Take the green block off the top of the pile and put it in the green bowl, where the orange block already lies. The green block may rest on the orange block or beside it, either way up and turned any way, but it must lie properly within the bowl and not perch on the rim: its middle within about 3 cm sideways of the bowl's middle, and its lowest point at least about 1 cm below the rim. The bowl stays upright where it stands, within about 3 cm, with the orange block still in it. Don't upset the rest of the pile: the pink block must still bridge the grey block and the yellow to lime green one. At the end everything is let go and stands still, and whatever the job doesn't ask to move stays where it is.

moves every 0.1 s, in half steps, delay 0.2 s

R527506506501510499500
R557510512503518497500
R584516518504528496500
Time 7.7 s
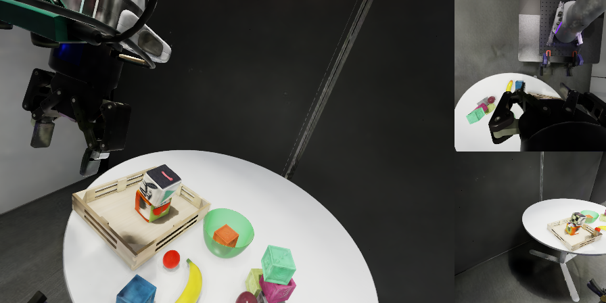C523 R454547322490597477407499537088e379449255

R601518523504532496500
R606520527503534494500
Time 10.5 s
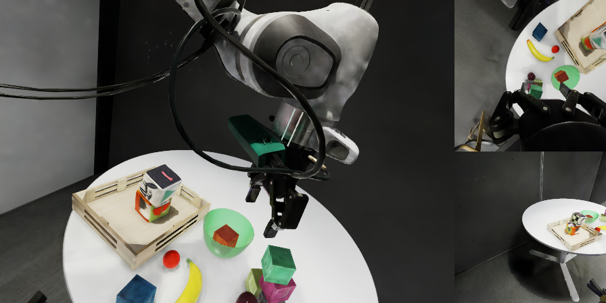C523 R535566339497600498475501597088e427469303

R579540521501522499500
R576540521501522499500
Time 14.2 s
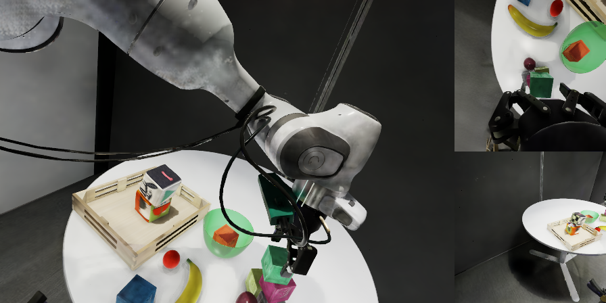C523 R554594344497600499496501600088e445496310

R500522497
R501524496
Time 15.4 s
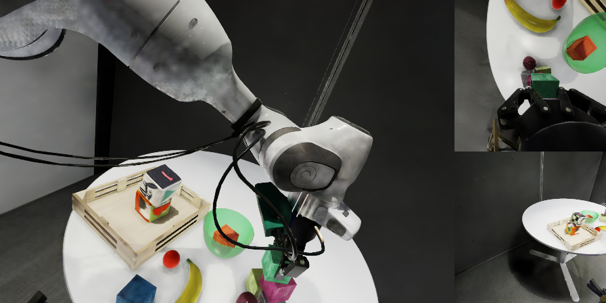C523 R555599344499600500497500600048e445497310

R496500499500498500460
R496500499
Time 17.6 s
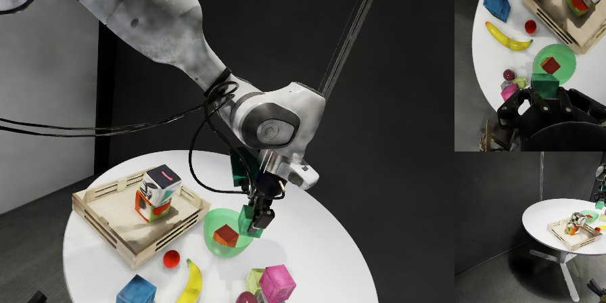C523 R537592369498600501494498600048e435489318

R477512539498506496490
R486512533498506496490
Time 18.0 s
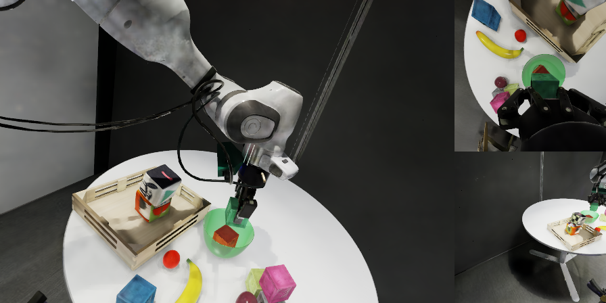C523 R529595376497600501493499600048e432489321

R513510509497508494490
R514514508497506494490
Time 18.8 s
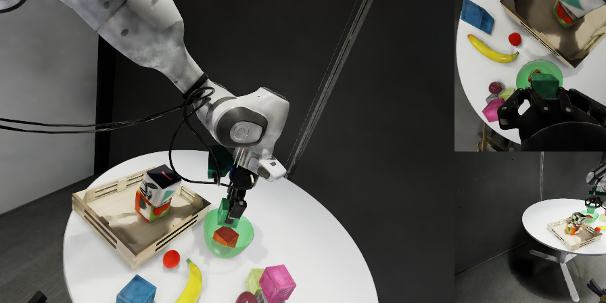C523 R526600379497600501494499600048e431490322

R523500505500508494490
R524498506500508494490
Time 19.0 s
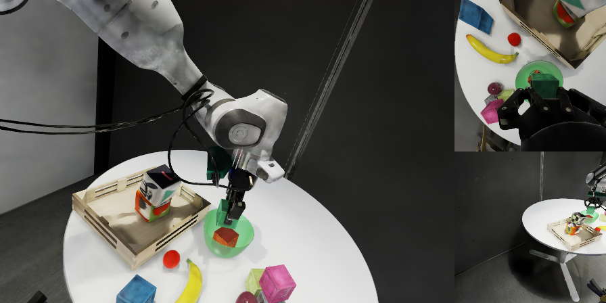C523 R526601379497600500493499600048e431490323

R523496505500508494490
R523496505498506496490
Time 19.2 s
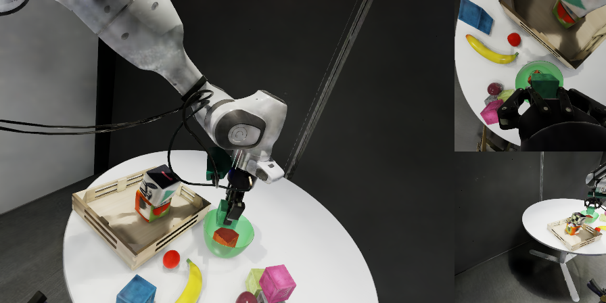C523 R526601379497600500494499600048e431490323

R521498503498504496490
R519498504
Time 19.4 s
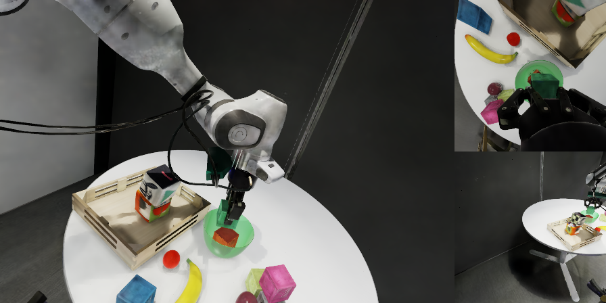C523 R527601379498600501495499600048e431490323

R516500504
R511500502
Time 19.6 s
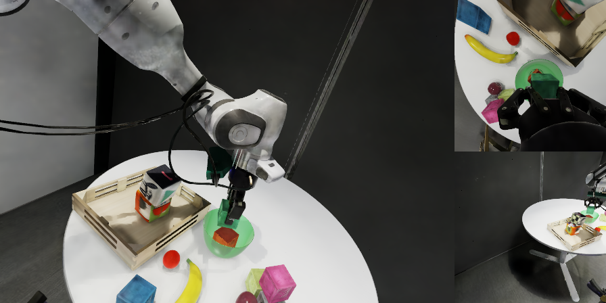C523 R527600380499600500496500600048e431491323

R508500500
hold
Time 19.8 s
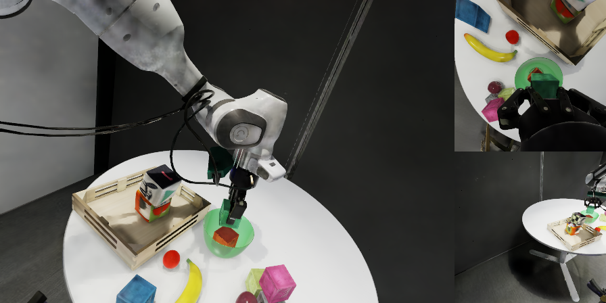C523 R529600380500600500496500600048e432491323

hold
R494498500
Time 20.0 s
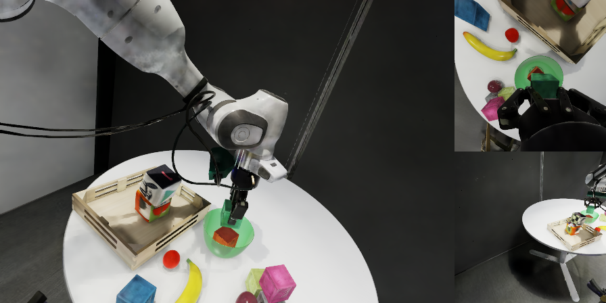C523 R530600380500600500497500600048e432492323

R494498500
R493498499
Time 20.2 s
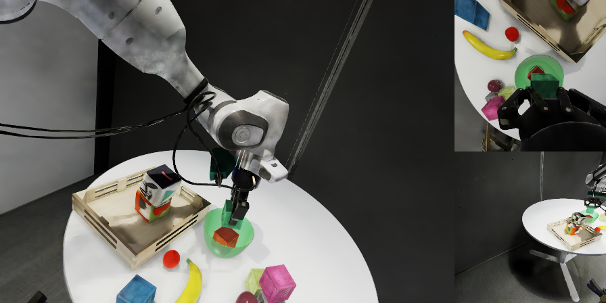C523 R530601380500600500497500600048e432492323

R493498499
R494498497
R494498497
R494498497
R494498497
R496498499
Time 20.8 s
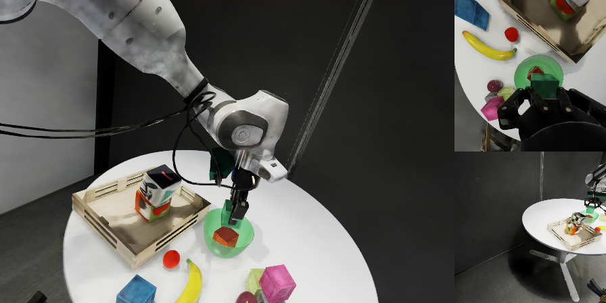C523 R529601380500600500496500600048e432492323

R497498497
hold
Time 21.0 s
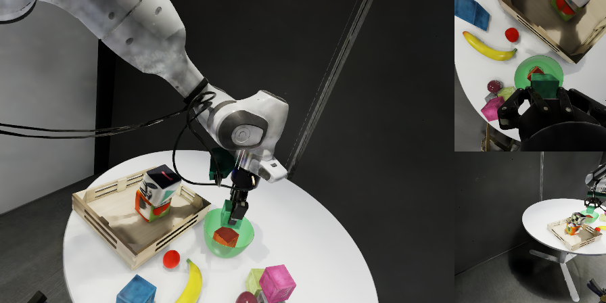C523 R529601380499600500496500600048e432492323

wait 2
R499504499
R500508497
R501514496
R503520494
R504526496
R504530496
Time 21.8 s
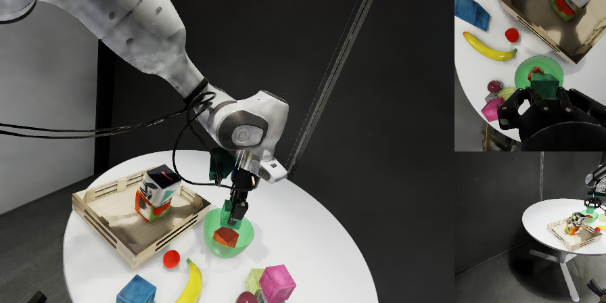C523 R529601380499600500497500600048e433492323

R506532497
R507532498
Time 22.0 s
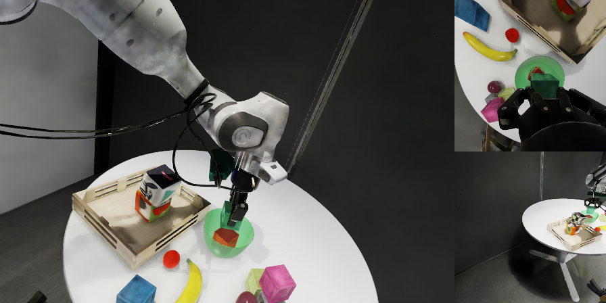C523 R529602379499600500497500600048e433493323

R508532500
R510532504
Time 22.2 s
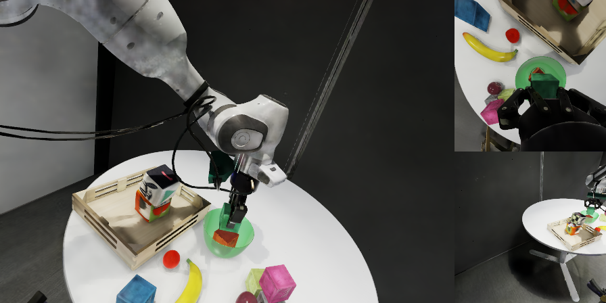C523 R529604379498600499497501600048e433493323

R512532505
R513534507
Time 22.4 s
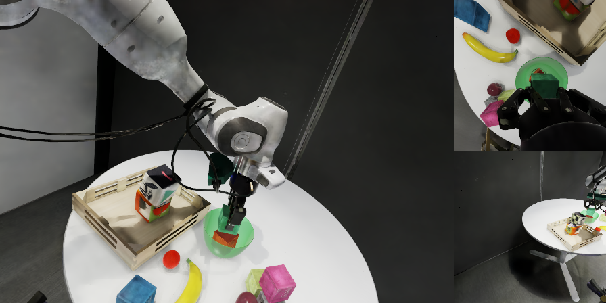C523 R528605378497600499497501600048e433494323

R514530508503498494490
R517528508503498494490
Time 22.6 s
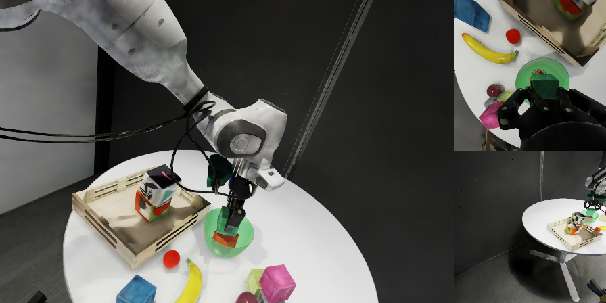C523 R528606378497600499497501600048e434494323

R517526508503500494490
R517522508503500494490
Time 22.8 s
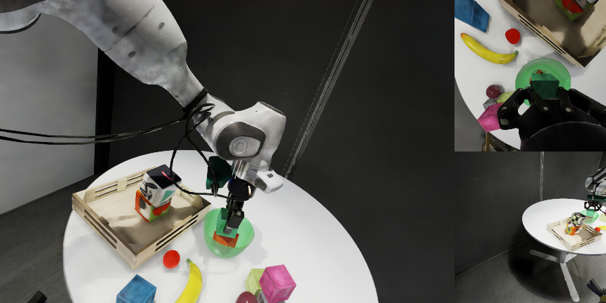C523 R528608378497600498497502600048e434495323

R517518511504500493490
R517516511505500494490
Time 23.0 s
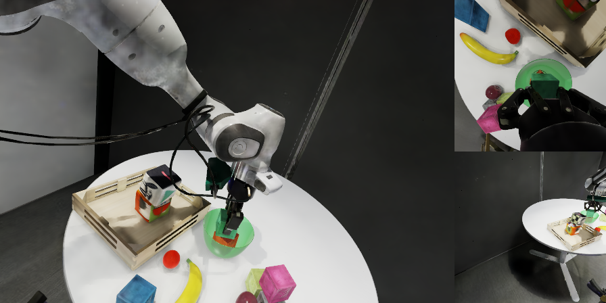C523 R528608378497600498497502600048e434495323

R517516511505500494490
R516514509504500496490
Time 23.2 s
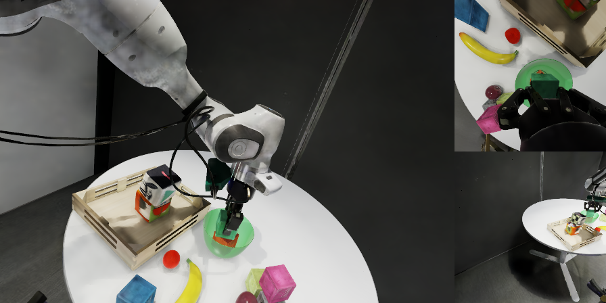C523 R528608378497600498497502600048e434495324

R516514509504500496490
R513514509
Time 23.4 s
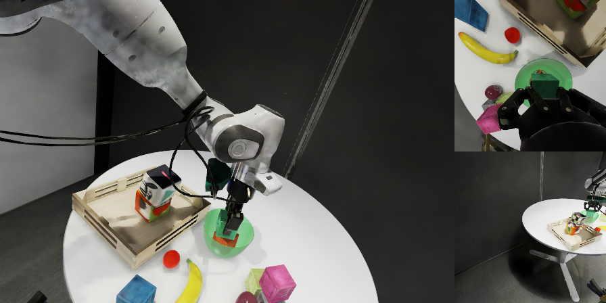C523 R528609378498600499497501600048e434495324

R509510508
R506506508
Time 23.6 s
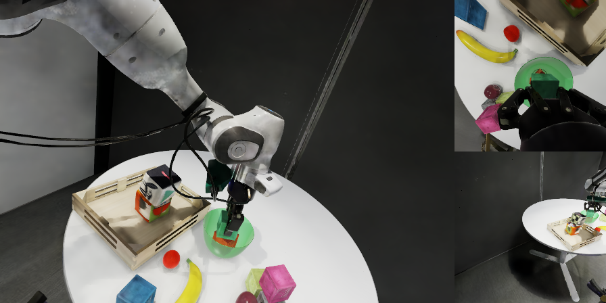C523 R529610378499600499497501600048e434496324

R503500506
R503498503
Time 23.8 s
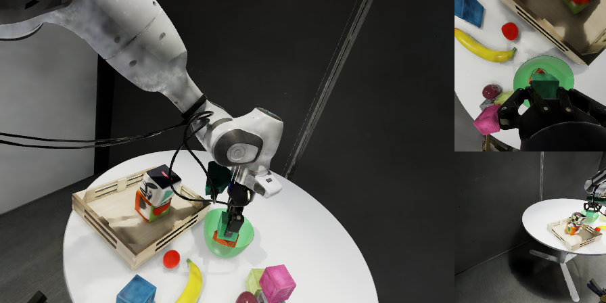C523 R530611379499600500497500600048e435497324

hold
hold
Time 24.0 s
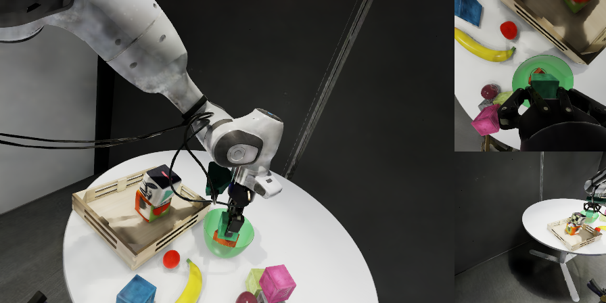C523 R530611379499600500497500600048e435497324

hold
hold
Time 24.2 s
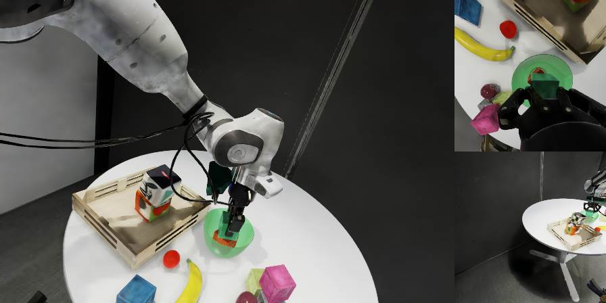C523 R530610379499600500497500600048e435497324

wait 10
R499498499500500500527
R499498499500500500527
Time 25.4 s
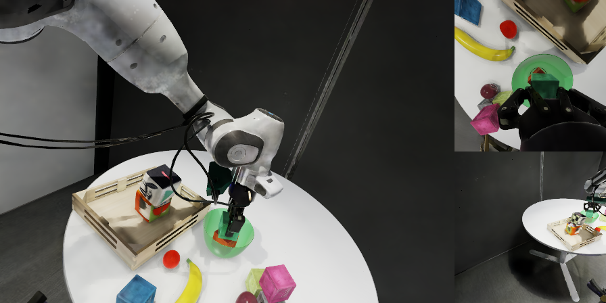C523 R530611379499600500497500600048e435497324

R499498499500500500527
R499498499500500500521
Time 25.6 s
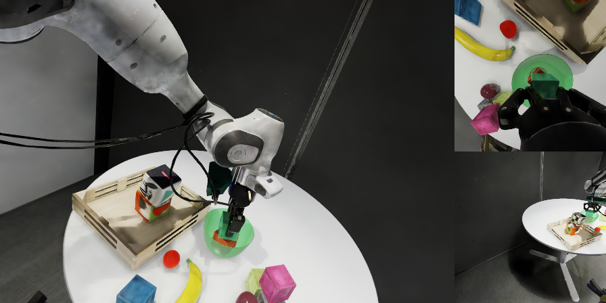C523 R530611379499600500497500600054e435497324

R499498499500500500512
hold
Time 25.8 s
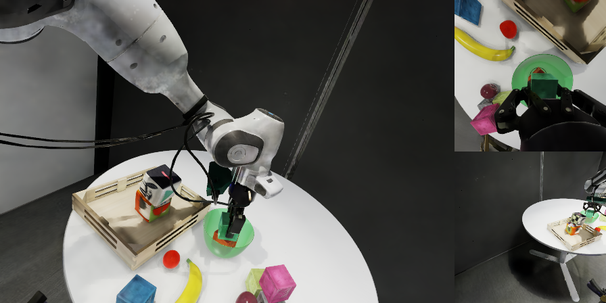C523 R530611379499600500497500600071e435497324

hold
hold
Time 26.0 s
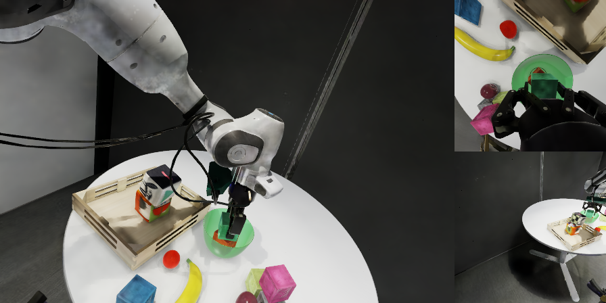C523 R530611379499600500497500600074e435497324

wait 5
R499482499
R499466499
R496434499500500500514
R494406497499498501514
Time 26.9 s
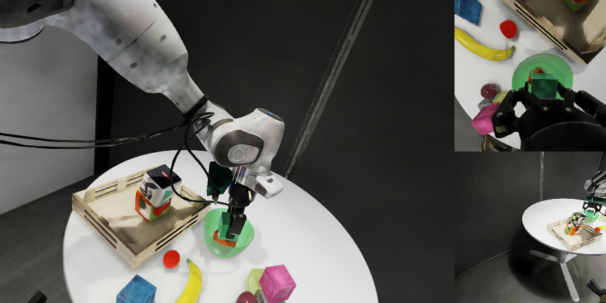C523 R531610379500600501497499600074e435497324

R491386498497498500512
R490378496
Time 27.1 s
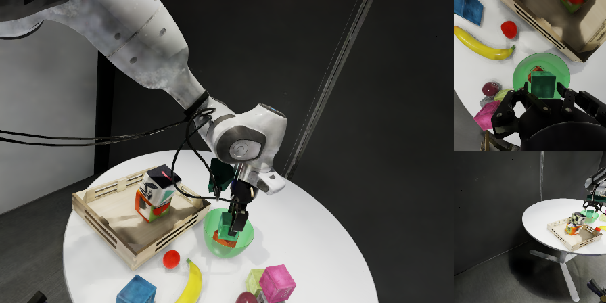C523 R531604380499600501497499600085e434494323

R491412495
R491452492
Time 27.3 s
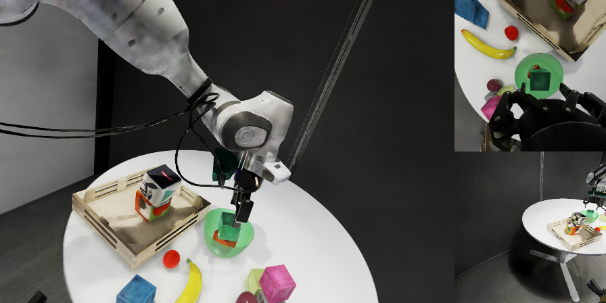C523 R531595380499600502497498600088e433490322

R493488490494500500500
R494506489493502499500
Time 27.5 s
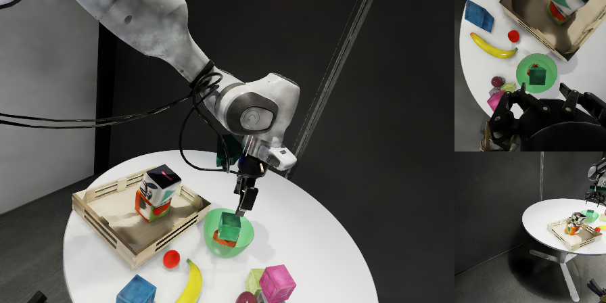C523 R531588380499600503496497600088e431488321

R495510490493500499500
R497508492493500499500
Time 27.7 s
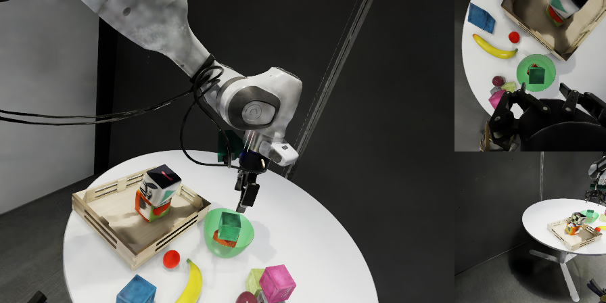C523 R530588380499600503496497600088e431487320

R498506496
hold
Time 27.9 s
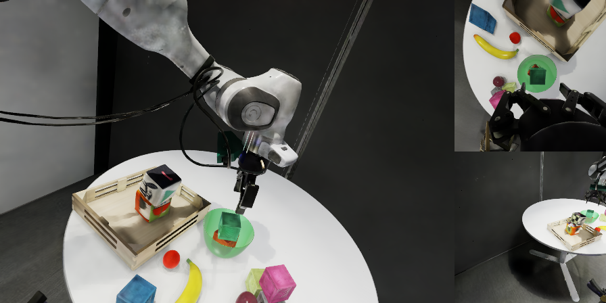C523 R530589379499600501495499600088e431487320

hold
hold
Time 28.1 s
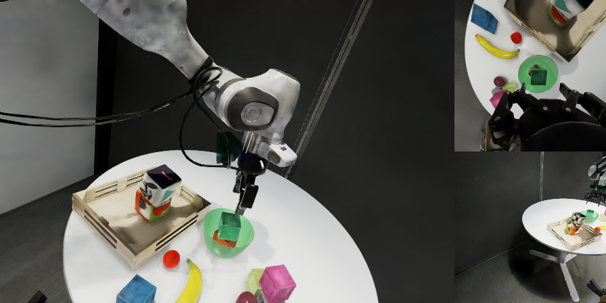C523 R530589379499600500495500600088e431487320

hold
hold
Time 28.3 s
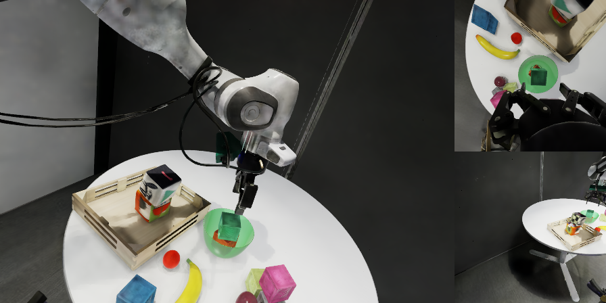C523 R529589379499600500496500600088e431487321

hold
hold
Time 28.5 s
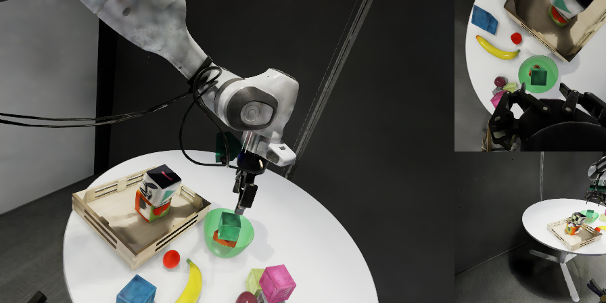C523 R529589379499600500496500600088e431487321

hold
hold
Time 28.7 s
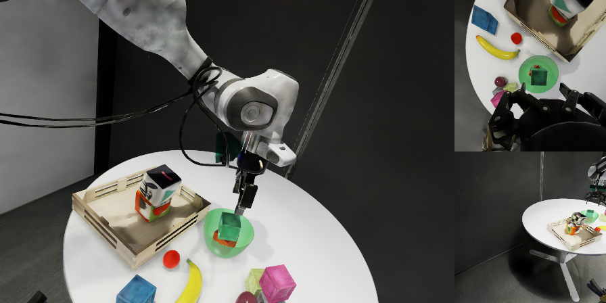C523 R530589379499600500496500600088e431487321

hold
hold
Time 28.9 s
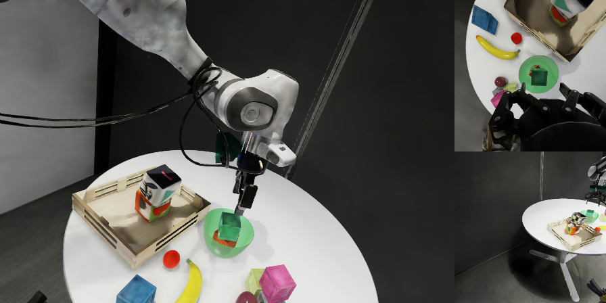C523 R530589379499600500496500600088e431487321

hold
hold
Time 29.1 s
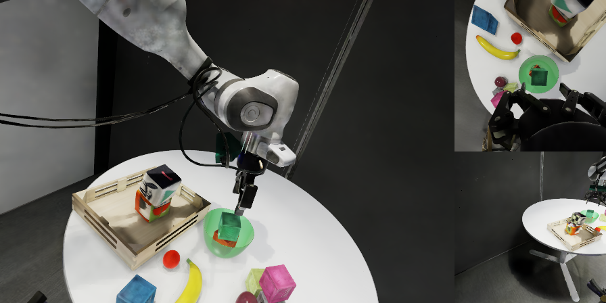C523 R530589379499600500496500600088e431487321

hold
hold
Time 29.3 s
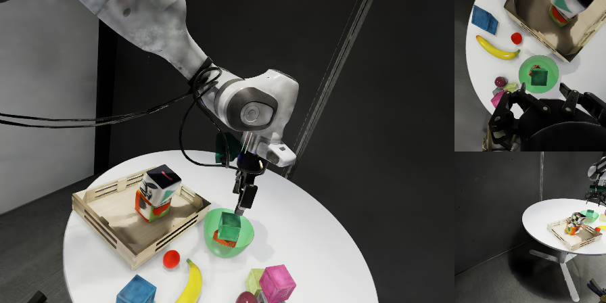C523 R530589379499600500496500600088e431487321

hold
hold
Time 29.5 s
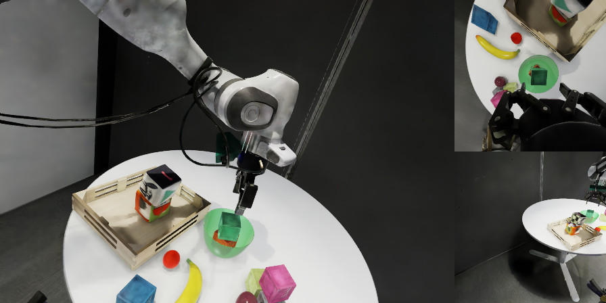C523 R530589379499600500496500600088e431487321

done
